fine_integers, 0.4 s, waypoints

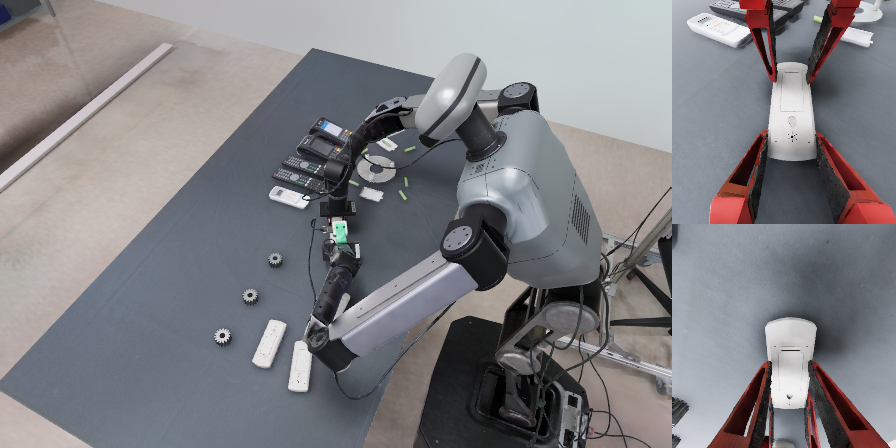R 403 -36 35, 1 0 -100, -88 -48 -1, 34. L 369 24 14, 37 -67 -64, -88 -48 0, 49. Camera 25 835 1167, 26 -59 -76, -91 -40 0
40317,-3647,3512,-26965,15988,-85,3402,36935,2398,1401,21582,-12814,10148,4855

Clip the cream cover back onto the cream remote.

40509,-4048,4588,-26976,16049,-24,3438,36904,2618,1276,21670,-12776,10099,536
